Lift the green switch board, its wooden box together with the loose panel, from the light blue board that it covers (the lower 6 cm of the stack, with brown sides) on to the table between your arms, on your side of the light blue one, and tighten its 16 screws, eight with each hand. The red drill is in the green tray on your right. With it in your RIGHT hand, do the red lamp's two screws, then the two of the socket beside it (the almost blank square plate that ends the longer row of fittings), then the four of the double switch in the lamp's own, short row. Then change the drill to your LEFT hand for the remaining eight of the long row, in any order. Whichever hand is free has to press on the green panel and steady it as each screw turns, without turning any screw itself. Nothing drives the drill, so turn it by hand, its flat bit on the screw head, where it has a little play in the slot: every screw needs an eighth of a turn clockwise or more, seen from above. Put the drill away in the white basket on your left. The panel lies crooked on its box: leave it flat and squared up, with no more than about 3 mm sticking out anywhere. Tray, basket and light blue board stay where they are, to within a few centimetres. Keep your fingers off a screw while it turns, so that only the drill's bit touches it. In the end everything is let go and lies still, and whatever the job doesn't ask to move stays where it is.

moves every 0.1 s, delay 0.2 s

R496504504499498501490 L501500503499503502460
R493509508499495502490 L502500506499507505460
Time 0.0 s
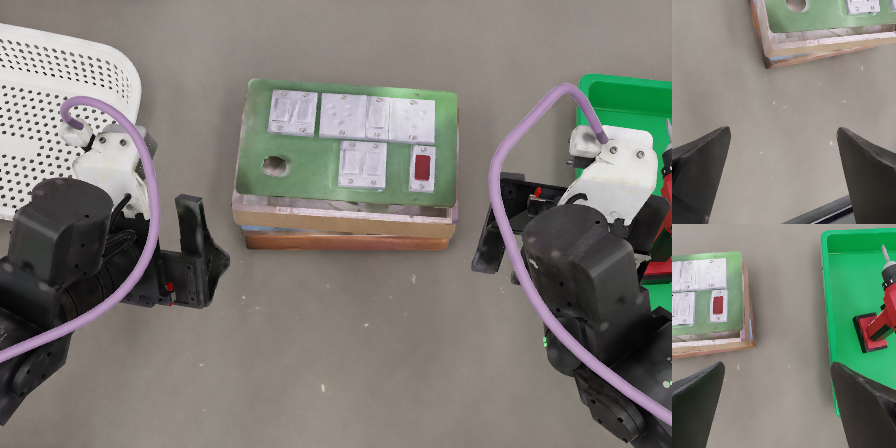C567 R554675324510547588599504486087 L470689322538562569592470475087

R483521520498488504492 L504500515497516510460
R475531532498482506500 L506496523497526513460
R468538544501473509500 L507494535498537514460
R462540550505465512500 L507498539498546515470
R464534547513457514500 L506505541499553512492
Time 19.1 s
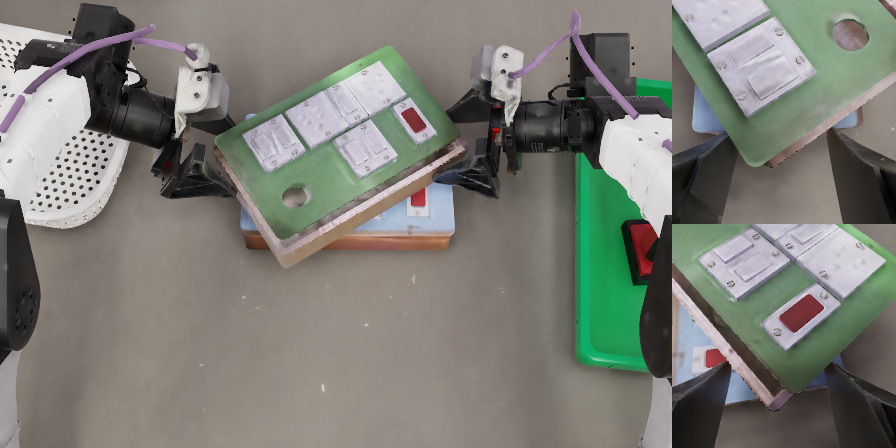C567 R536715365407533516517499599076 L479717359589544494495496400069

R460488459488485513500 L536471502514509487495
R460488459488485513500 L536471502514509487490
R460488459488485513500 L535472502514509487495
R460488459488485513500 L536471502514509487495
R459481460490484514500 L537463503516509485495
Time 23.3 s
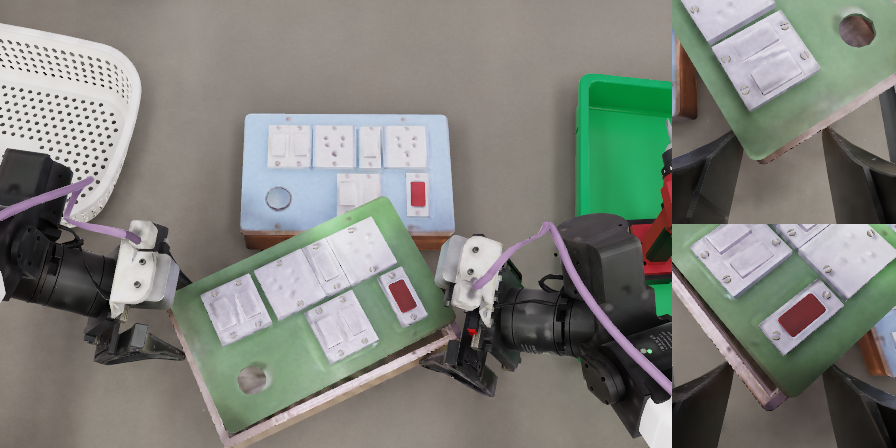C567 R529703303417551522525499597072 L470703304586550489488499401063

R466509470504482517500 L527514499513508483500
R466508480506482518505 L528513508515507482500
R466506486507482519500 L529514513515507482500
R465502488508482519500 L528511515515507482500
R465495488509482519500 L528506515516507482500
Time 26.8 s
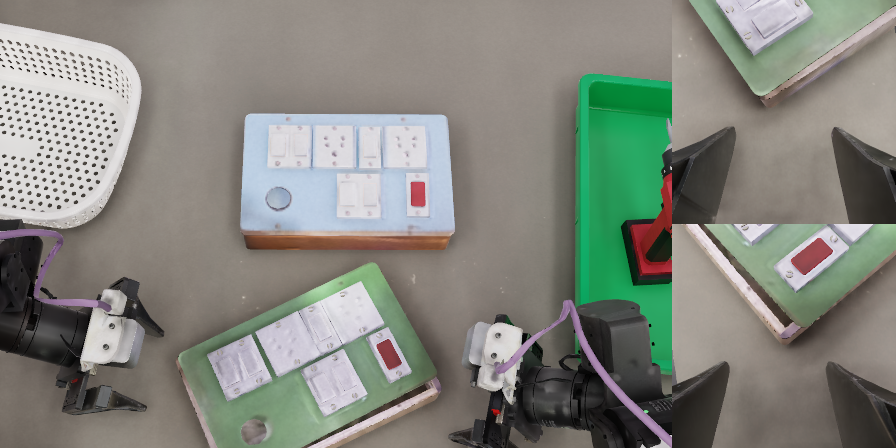C567 R540727293418553520525502597079 L457728301584553487484500401078

L501500498
hold
hold
hold
hold
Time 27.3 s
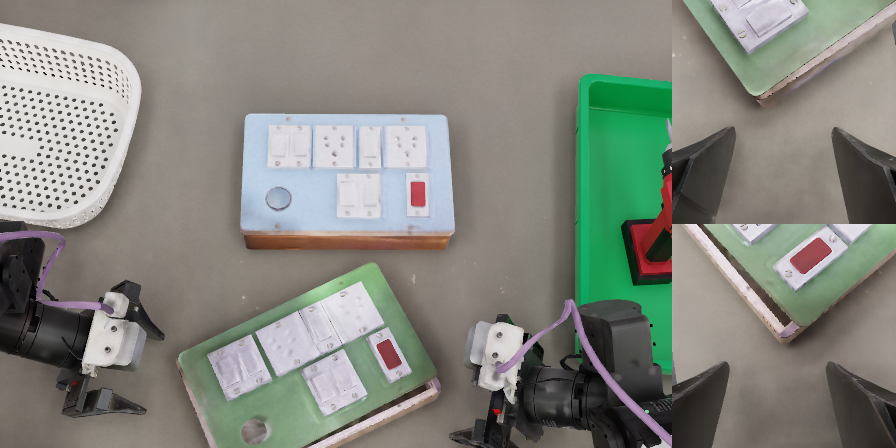C567 R540727293418553520525502597079 L457728300583553486484499401078

hold
hold
hold
R500495500 L500495501
R500490501 L500490501
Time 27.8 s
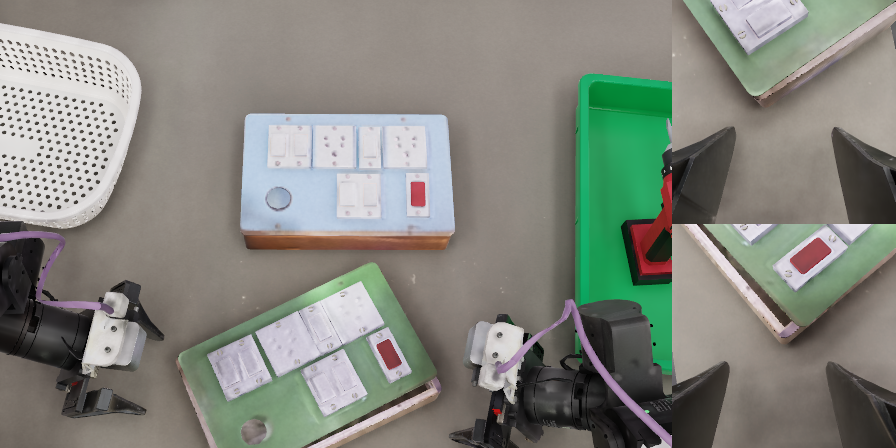C567 R540727293418553520525502597079 L457728300583553486484499401078

R502477504502501499500 L501478502502500501500
R503465507505501499500 L501467502504500502500
R512458516514503497495 L504459506511497505500
R520458521522505495495 L506456508518494508500
R534466530531509489500 L511462512523487508500
R543471537538511484500 L514470516526480506500
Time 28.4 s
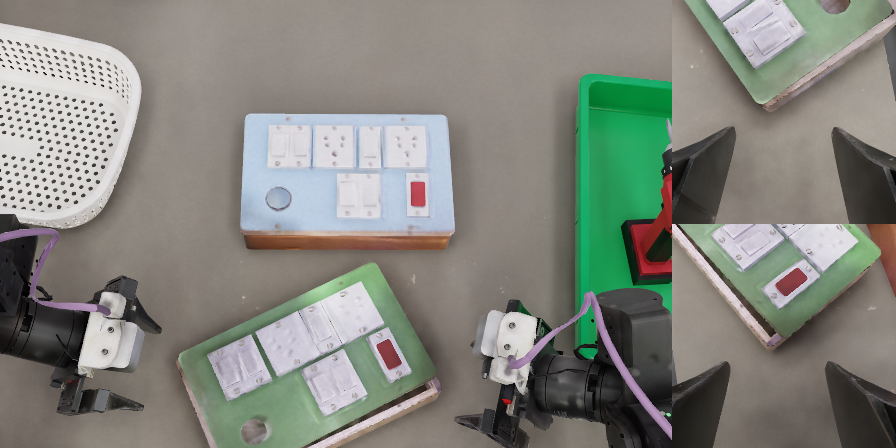C567 R542714297418549530528489595075 L459717300582557493485509402078

R555474542542514478500 L518483520519474498500
R563476545544516473500 L522486528515470491500
R572481542542518467500 L527489532507468482500
R578486538538520463500 L531491531501468476500
R584491532532521459500 L533494526495470472500
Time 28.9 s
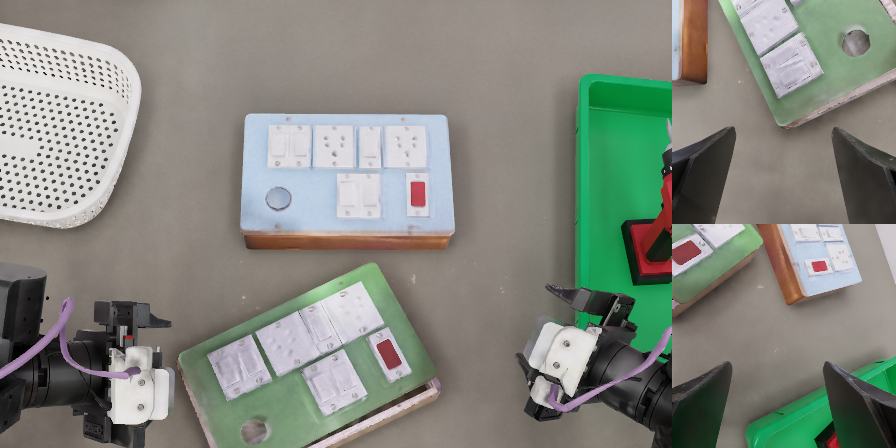C567 R559703309434542562535444575075 L465711298580557520502531405078

R588493527527522456500 L533495522491472469500
R584497518520521457500 L528495518492476472500
R578500511514520459500 L523494517494480475500
R560501506509515468500 L516489519499485481500
R545501503506512475500 L510487520503489486500
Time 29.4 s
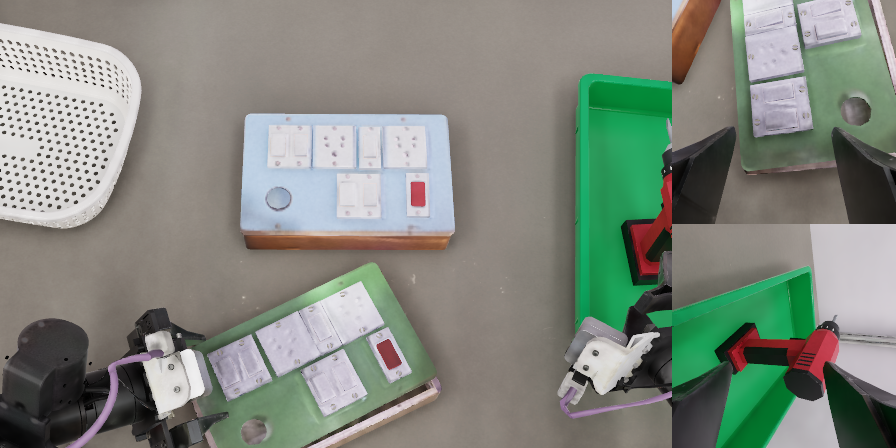C567 R591702318476539589515411543075 L477719297584540536536508407078

R527498503504507483500 L507482520507493490500
R516498502503504489500 L505481517508495493500
R510499502502503493500 L504482515508496495500
R508502501501503496500 L503486513507497497500
R507503501500503497500 L502487512507498497500
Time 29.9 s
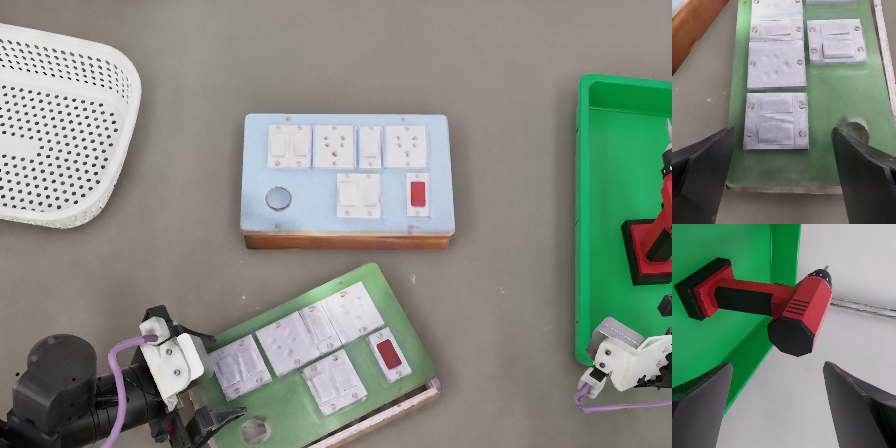C567 R601701318490538592501408538075 L479720298584535541543501410078

R506504501500503498500 L502488512507498497500
R506504500500503498500 L502489511507498498500
R504502500 L502491509505498498500
R502500500 L501493507504499499500
L501495504
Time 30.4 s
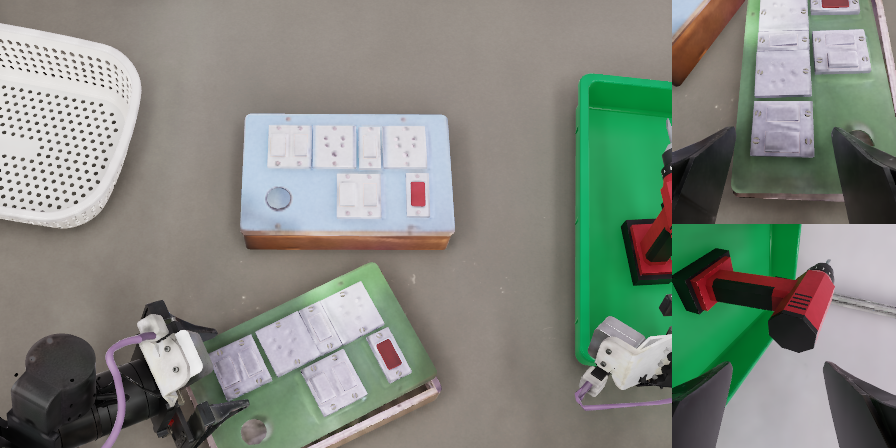C567 R602702318493538592499407538075 L479718301584532544545504411078

L501497502
L500498501
hold
hold
hold
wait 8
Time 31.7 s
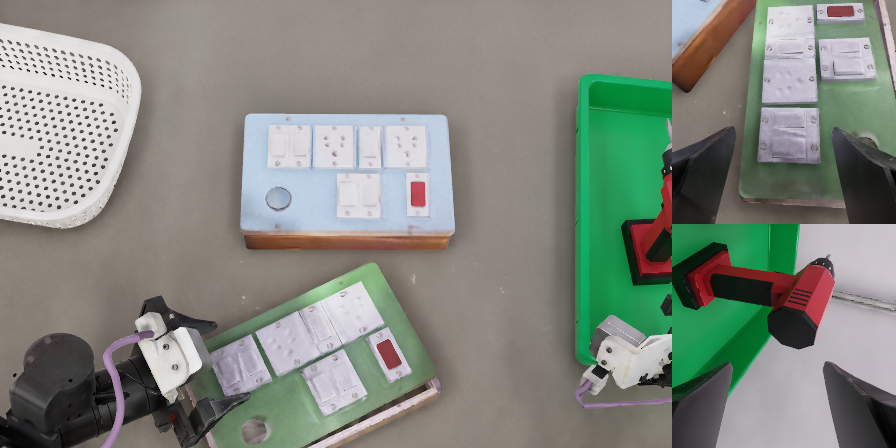C567 R603702318494537593499407537075 L480717302584530545545505411078

hold
L501502500499500500500
L502504500498500501500
L501506500497500501500
L500509500496500502500
L500509499496500501500
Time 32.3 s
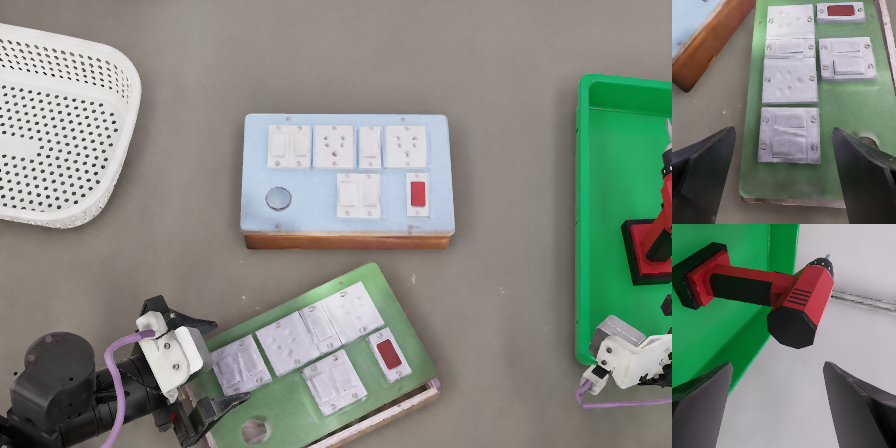C567 R603702318494537593498407537075 L480717302584531544545505411078

L500510499496500502500
L500511499496500502500
L500509499496500501500
L499510498496500501500
L499509498497500501500
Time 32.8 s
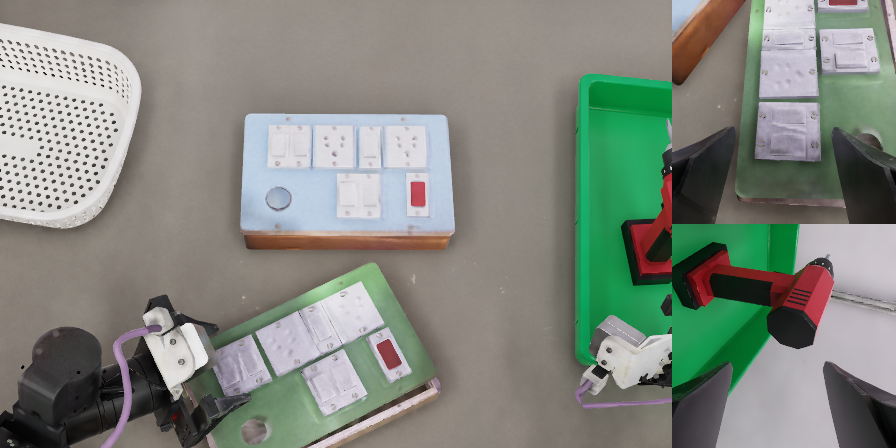C567 R603702318494537593498407537075 L480720302583535543545502411078

L500510497496500501500
L500512497496500502500
L500512497496500502500
L499512497496500502500
L499512497495500502500
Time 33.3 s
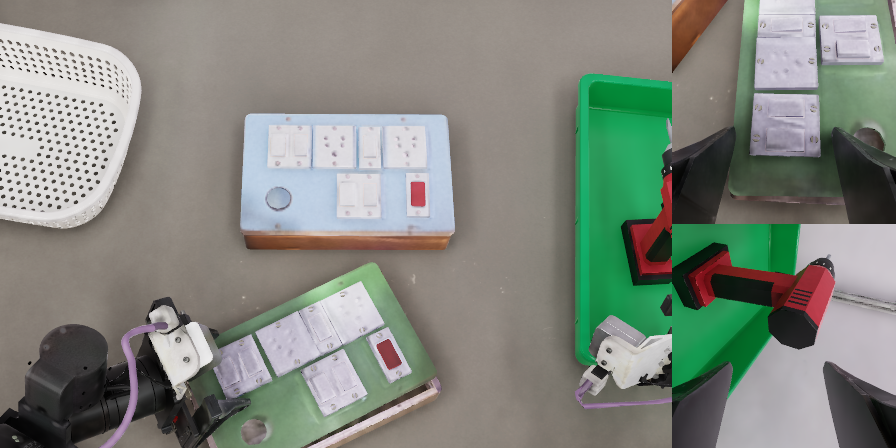C567 R603702318494537593499407537075 L479723301583538541545499411078

L500500500500500500500
L500500500
hold
hold
L499502499
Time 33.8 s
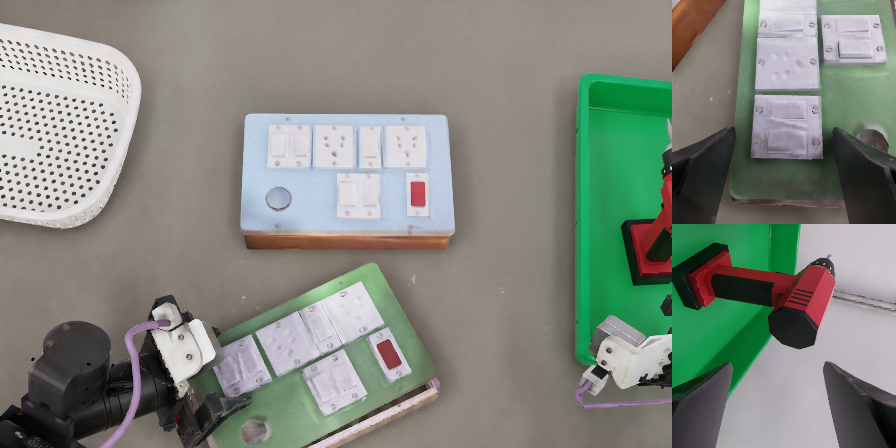C567 R603702318494538593499407538075 L480723302583538541545500411078

hold
L500501499500500500465
L500501499500500500465
L500501499500500500474
L499501499500500500488
L499502499500500500487
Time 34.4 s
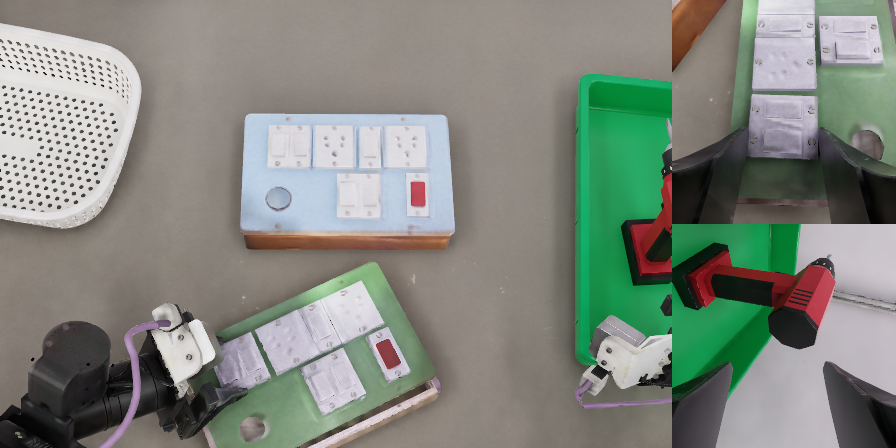C567 R603702318494538593499407538075 L480723301583538541545500410057

L499501499500500500487
R501499504501500500500
R502498507503501500500 L500500499
R503497514507501500500 L500498498
R504493521511501500500 L500496498
R505492525515501499500 L501496496500501500490
R505486527518502498500 L502497494500502500490
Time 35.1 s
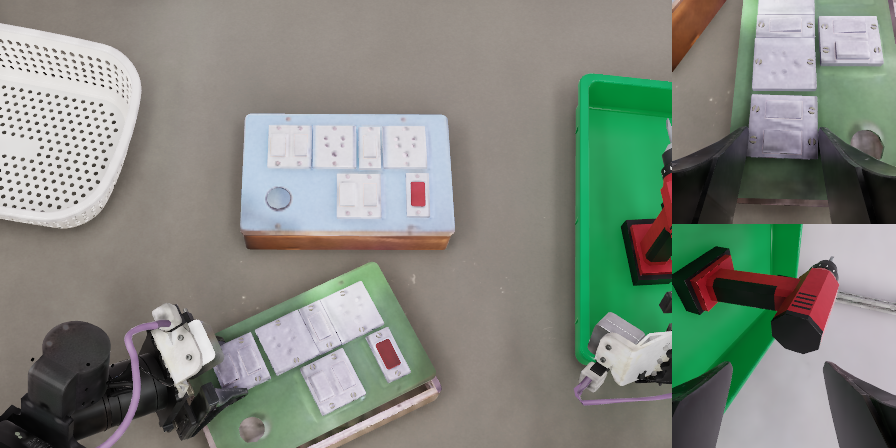C567 R602704320493537593501407537075 L480723301583538541544500410057

R505481521517502497500 L503497496
R504477520518502496500 L503497496
R504473518519502496500 L503498496
R503478518517501496500 L503498496500502499490
R502480515516501497500 L503498497
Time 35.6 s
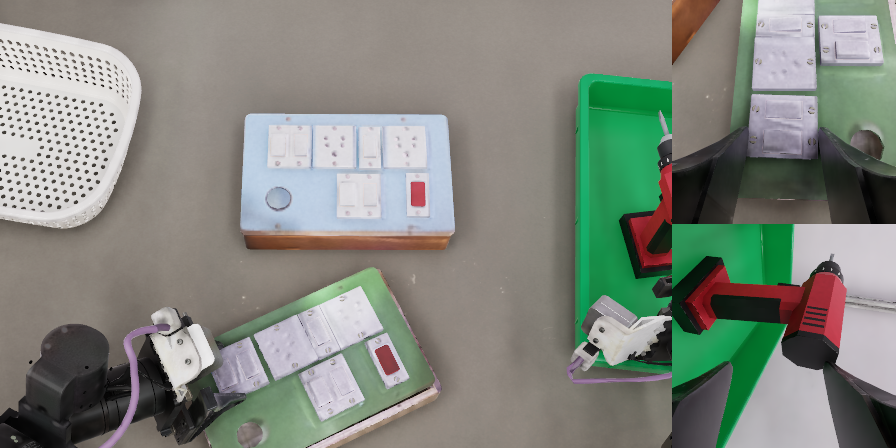C567 R603707327493527596503404527074 L480722300583539540544499410057

R502478514516501497500 L503498498
R502479513516502497500 L503498498
R502479510514502497500 L503498498
R502480508513502497500 L503498498
R502481507512502497500 L503498498
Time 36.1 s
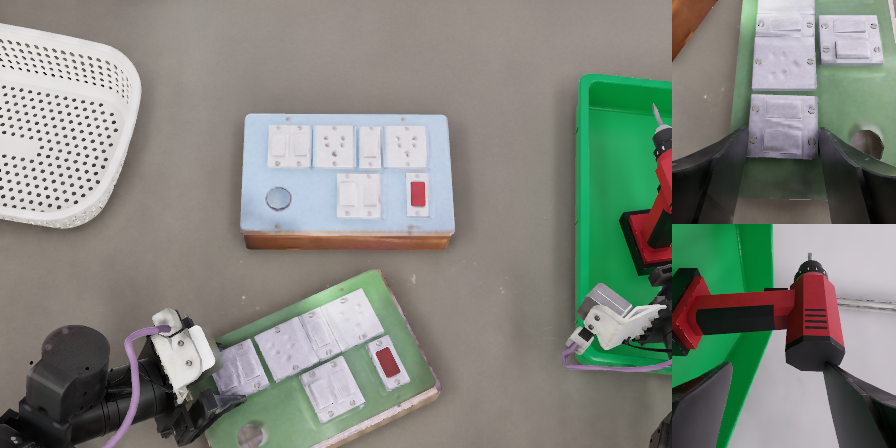C567 R603707332493517598503402518074 L480722300583539540543499410057

R502483506510502497500 L502498499
R502486504508501498500 L502498499
R502486502506501498500 L501498500
R502488501505501498500 L501498500
R501490501504501498500 L501498500
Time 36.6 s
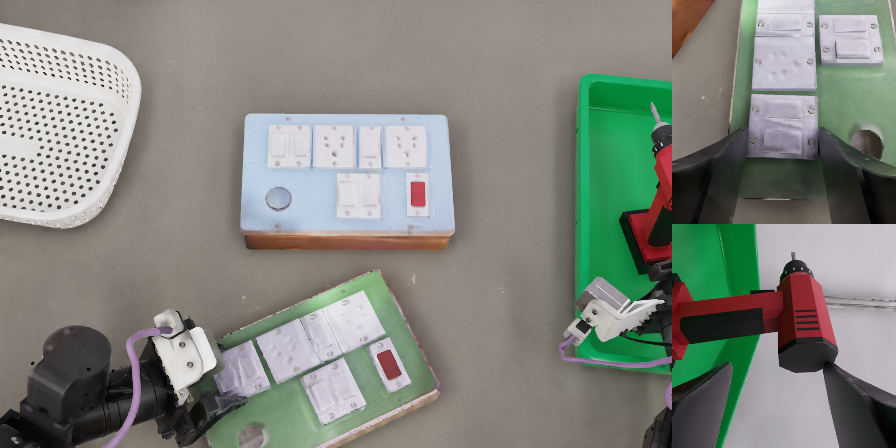C567 R603704333493511599502401511074 L480722299583539539543499410057

R502491501504501498500 L501498500
R501491501503501499500 L501498500
R501494501 L501498500
R501497501 L501498500
R501497501
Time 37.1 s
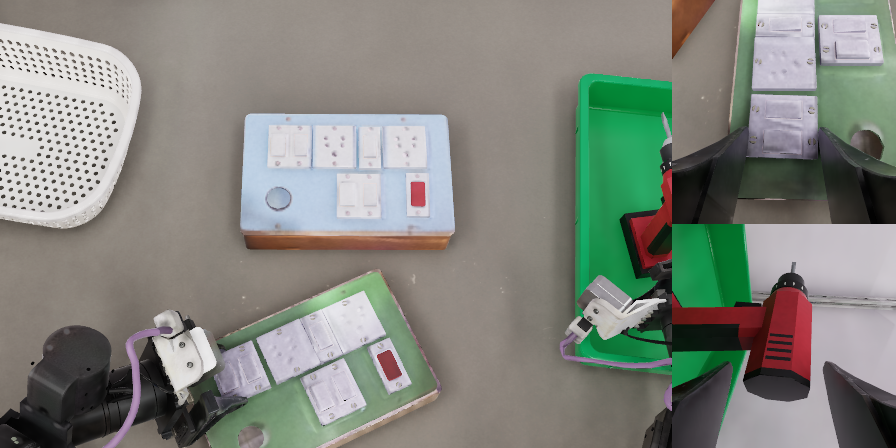C567 R603702334493508599501400509074 L480722299583539539543499410057

R501497501
R501497501
R500497501
R500498501
hold
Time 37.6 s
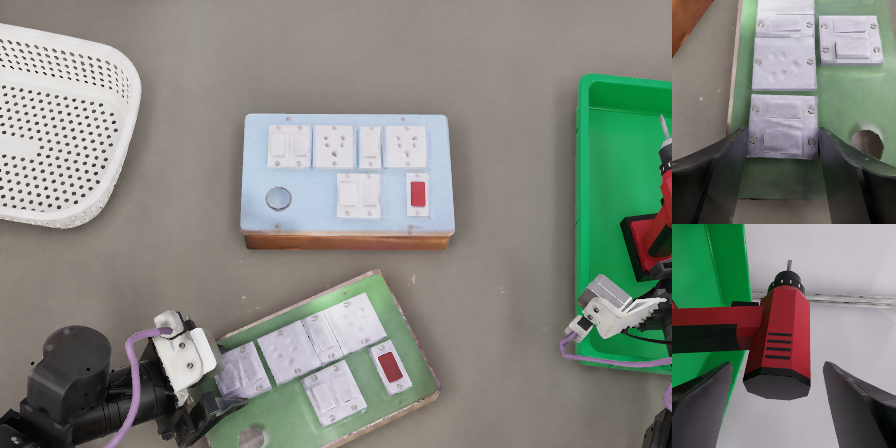C567 R603702334494508599501400508074 L480722299584539538542499409057

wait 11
L500503500499500501490
L499508499497500502490
L499508499497500502519
L499508499497500502519
L499508498497500502517
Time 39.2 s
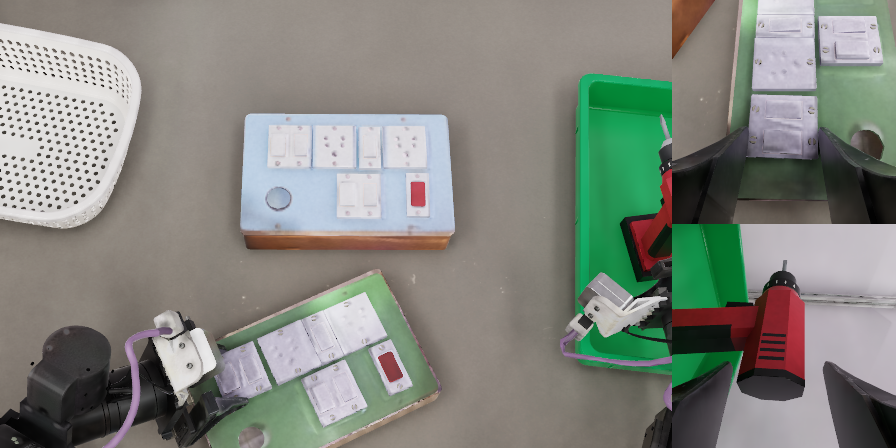C567 R603701334494507600501400507074 L480722299584538538542499409058

L496512497495499504500
L495515496494499505500
L494517495493498505500
L494517495493498505500
L495512496494498505500
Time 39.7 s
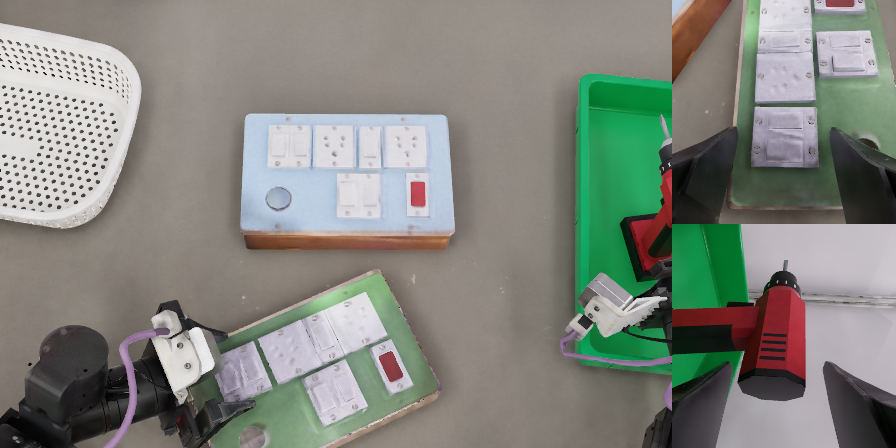C567 R603702334494508600501400508074 L482720300586535538541501409075

L495506497496498504500
L496494500498498503500
L498482502501499501500
L496480504502502501460
L494482504502505501460
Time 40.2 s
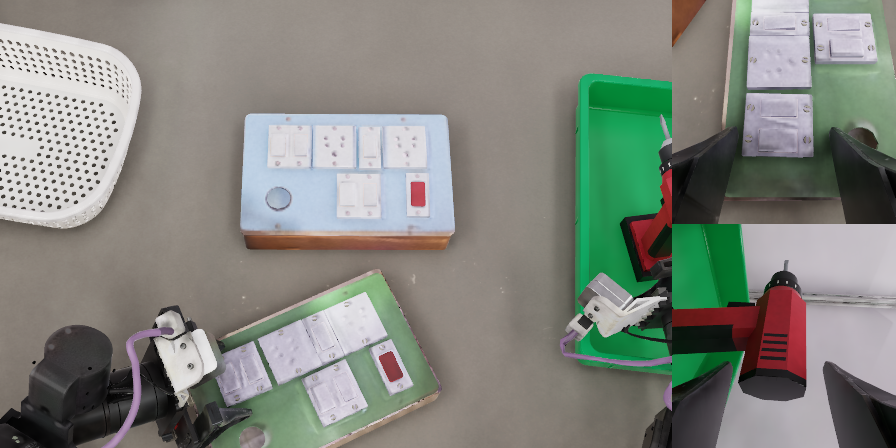C567 R603702334494508600501400508074 L480721298584539536541497409075

L488492501501512499460
L484499497501518498463
L488501495501518497467
L493496491503519494484
L497492490504518491500
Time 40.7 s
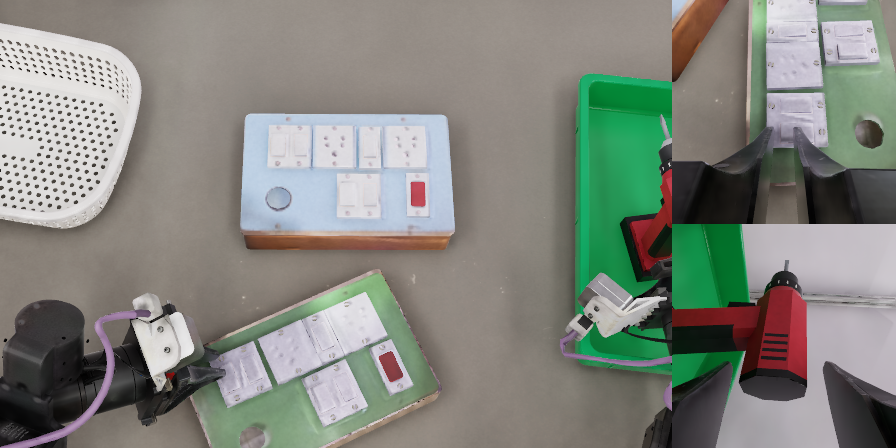C567 R603702334494508600501400508074 L475718301587538532535497406000

L496487492505516490500
L495487495505514490500
L498488494504512491500
L497488494504511490500
L497488494504509490500
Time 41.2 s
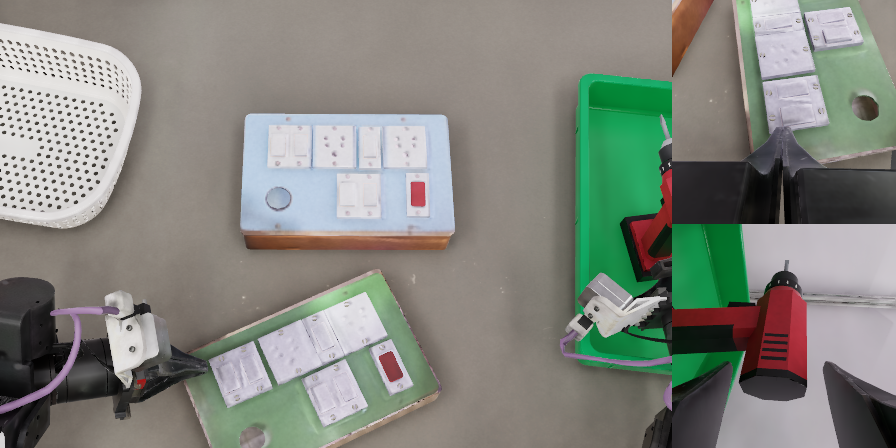C567 R603702334494508600501400508074 L472718300593531521523497403000

L498488496503508492500
L500490496503506494500
L502491496502505496500
L501494496501504497500
L500495496500503497500
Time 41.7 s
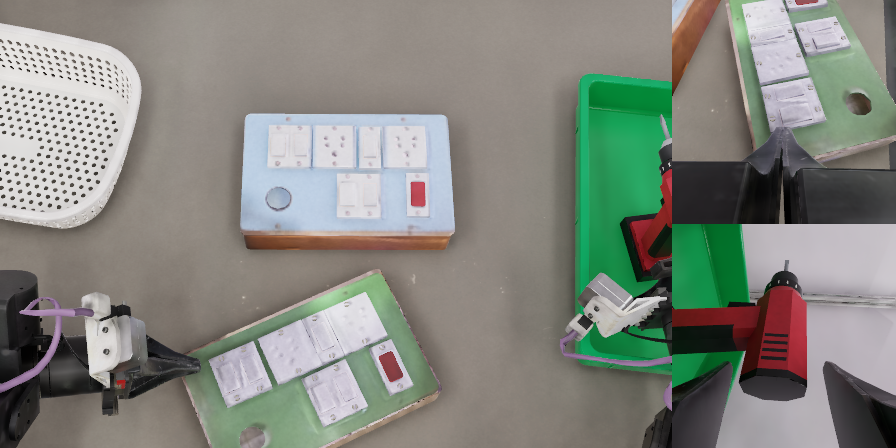C567 R603702334494508600501400508074 L471716300596524516516498401000

L500496497500502498500
L500496498
L501497498
L501498499
hold
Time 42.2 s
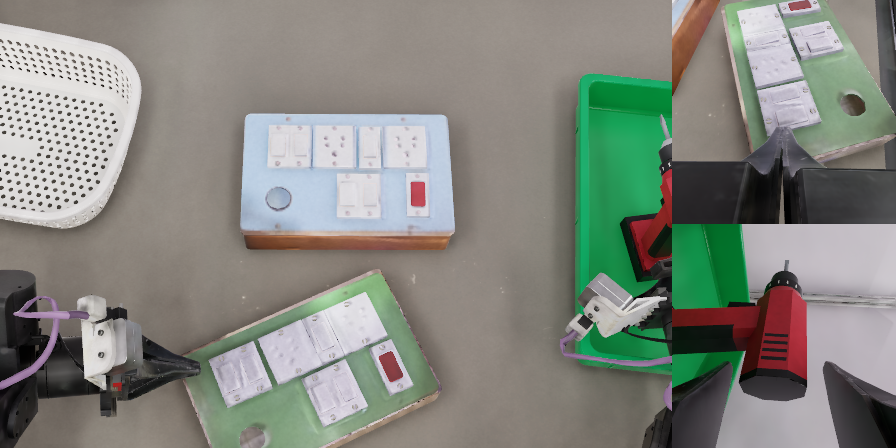C567 R603702334494508600501400508074 L471715299597522513514498401000

hold
hold
R501499501501498500500
R501499503501496500500
R501499504501494500500
R503495504503493499500
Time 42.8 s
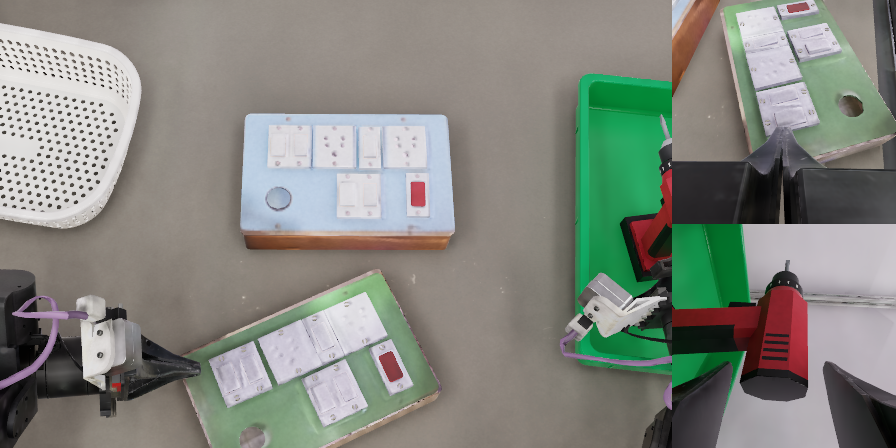C567 R603702334494508599501400509074 L471715299597521513514499401000

R501493503503494499500
R499493501504495498500
R497491500504497498500
R499492499503498498500
R500492499503499498500
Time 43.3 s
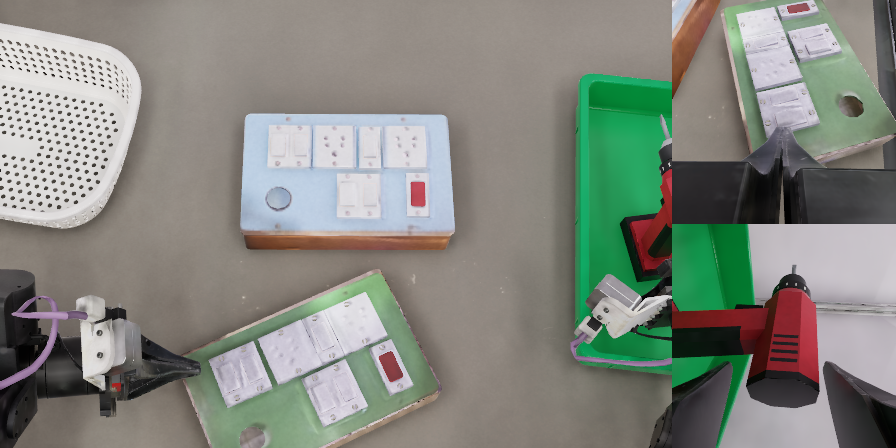C567 R604704335488509599502400509074 L471714299597521513514499401000

R501493499503500498500
R501493499503500498500
R501493499503500498500
R501496499
R500498499
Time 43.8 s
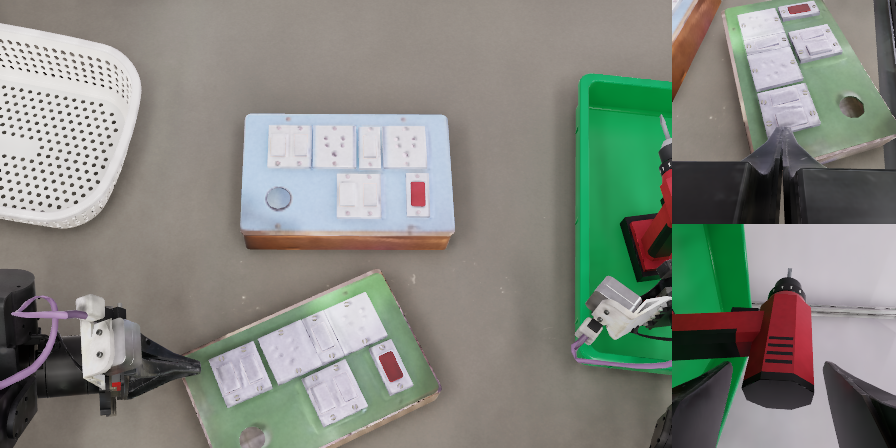C567 R604702335487508599501400508074 L471714299597521513514499401000

hold
hold
R500502500
R500503500
R499503500
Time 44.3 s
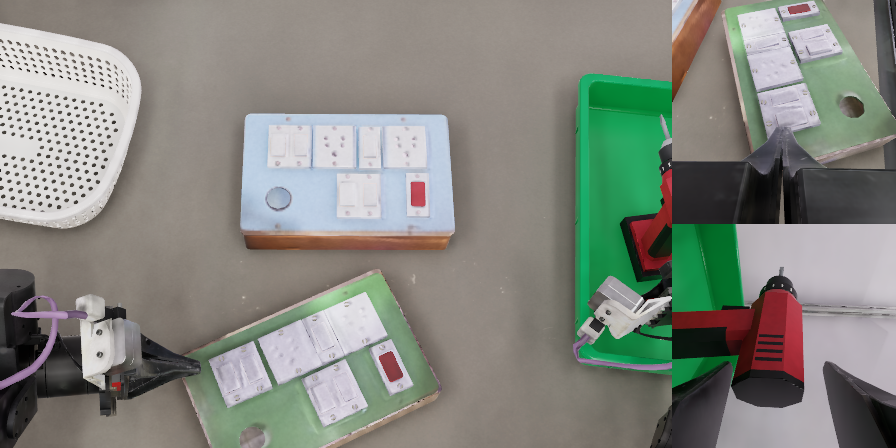C567 R604701335487506599500400506074 L471714299597521513514499401000

R499503500
R499503500
R499503499
R499503500
R499503500
R499502500
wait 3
R500501499499500500460
R500501499499500500460
R500501499499500501460
R499499500500500500460
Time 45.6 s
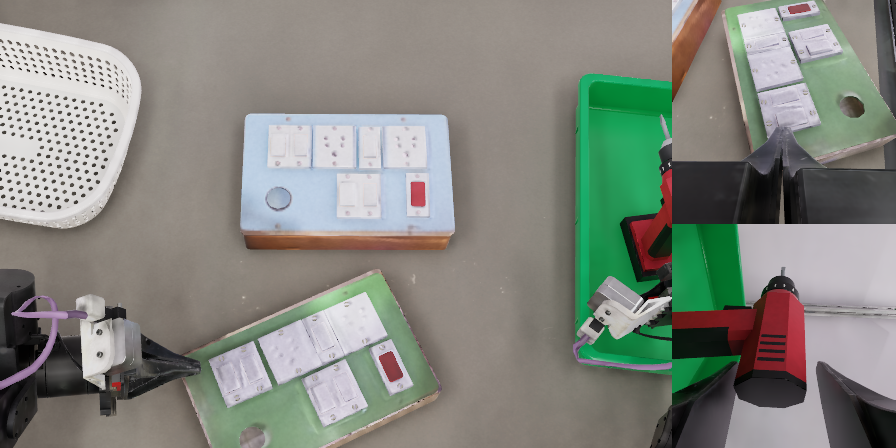C567 R604702335487507599500400507044 L471714299597521513514499401000

R500499500500500500460
R500499499500500500460
R500495500 L500504500
R500491500 L500507500
R500479501 L499514501
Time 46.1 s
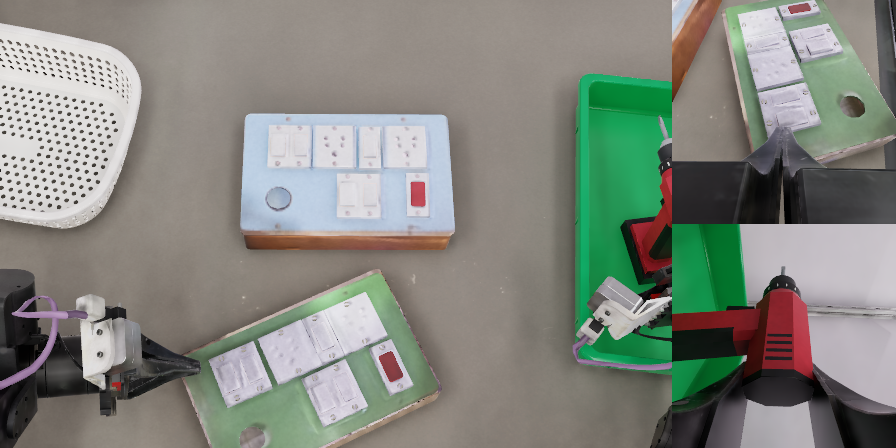C567 R604702335487507599500400507044 L471714299597521514514499401000

R502468502 L499520501499499501500
R501450501505500498490 L498522500498499502500
R501433502510500496490 L498521500498498502500
R496421504514499496490 L497518502498498503500
R491418505515498498490 L497518501498497504500
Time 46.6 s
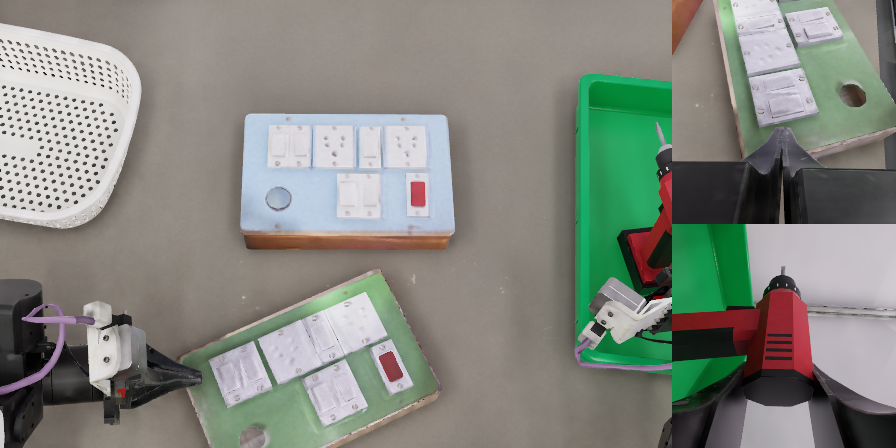C567 R603699333487512598503401512044 L471721298596523513515495401000

R478431516507495508490 L497514501498497503500
R465445526499492517490 L496516500496497504500
R447465534485490528490 L496516499495496505500
R435480535474491535490 L496515498494496505500
R426493524464494536490 L495515498494496505500
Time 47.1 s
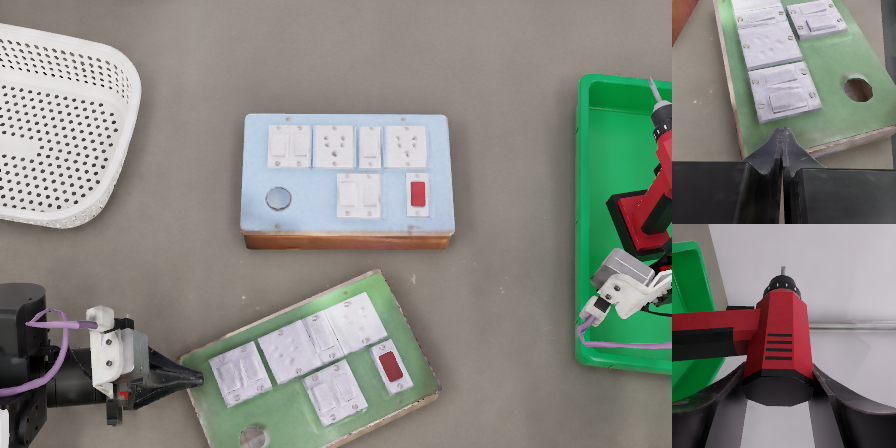C567 R592680338475511596513402514044 L471723298597522513514496401000

R422504513456497534490 L495515498494496505500
R423509492452501528490 L495515498494496505500
R424509478450503522490 L495515498494496505500
R430506460451506515490 L495515498494496505500
R435503448451508509490 L495515498494496505500
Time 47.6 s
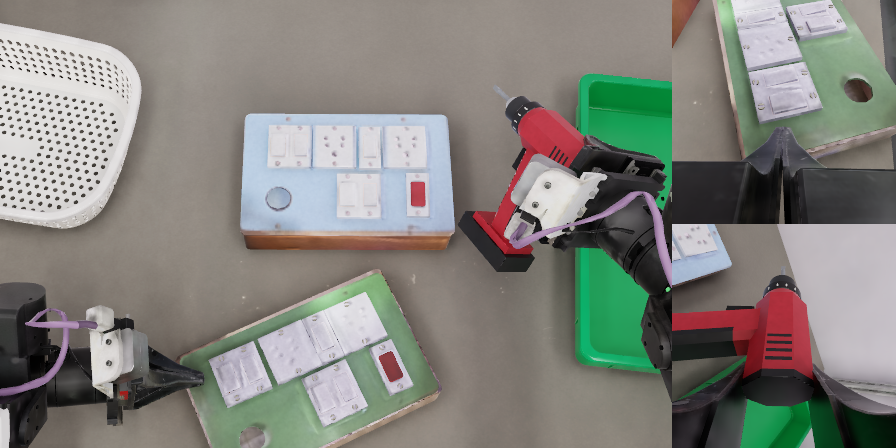C567 R558683341454547576539434564044 L471723298597522513514496401000

R446500434452511500490 L495515498494496505500
R454499425453512494490 L495515498494496505500
R468496418457513485490 L495515498494496505500
R480496414459514479490 L495515498494496505500
R493499425466514474490 L495515498494496505500
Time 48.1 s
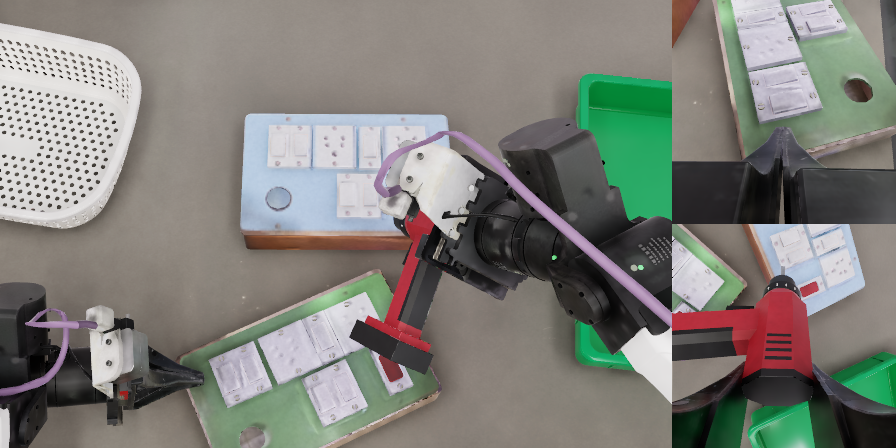C567 R532683317456582538539480590044 L471723298597522513514496401000

R501503437471514471490 L495515498494496505500
R505511461479512474490 L495515498494496505500
R506515479485510478490 L495515498494496505500
R505513492491508485490 L495515498494496505500
R502508498495506490490 L495515498494496505500
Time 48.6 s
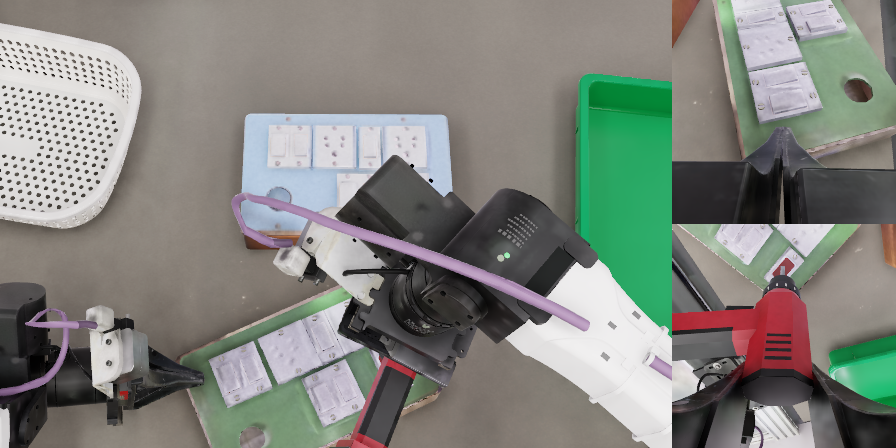C567 R526684296483598509542499591044 L471723298597522513514496401000

R501501501498504495490 L495515498494496505500
R499497500499502498490 L495515498494496505500
R500495500 L495515498494496505500
R499495500 L495515498494496505500
R499495500 L495515498494496505500
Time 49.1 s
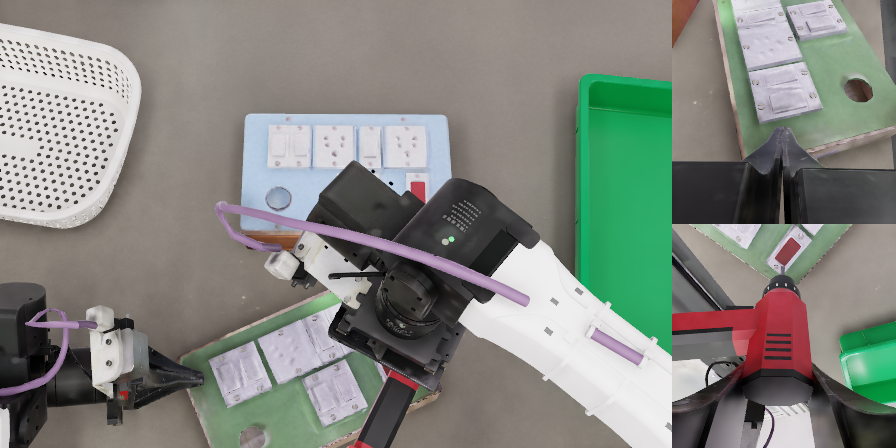C567 R527688295493600504547500588044 L471723298597522513514496401000

R499496500 L495515498494496505500
R500497500 L495515498494496505500
L495515498494496505500
R501500498 L495515498494496505500
L495515498494496505500
L495515498494496505500
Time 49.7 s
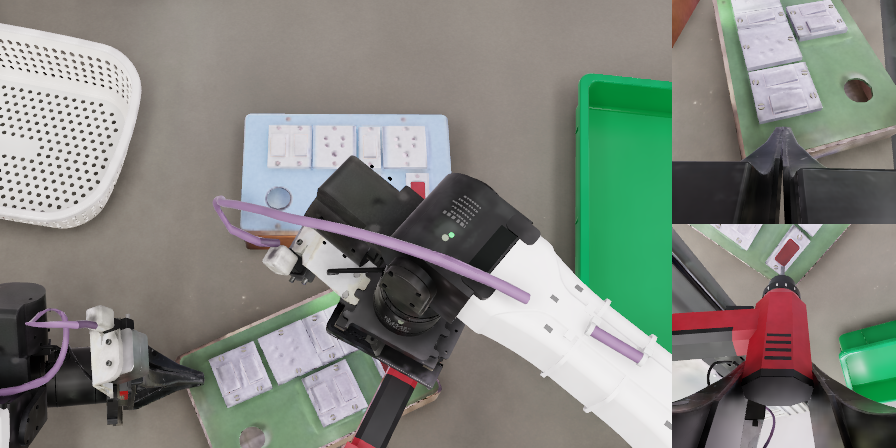C567 R527687295493600504548500588044 L471723298597522513514496401000

L495515498494496505500
L496515498494496505500
R498503499499499499490 L495515498494496505500
R498505498 L495515498494496505500
R498505498498499498490 L495515498494496505500
R498507497498499498490 L495515498494496505500
R498509497498498497490 L495515498494496505500
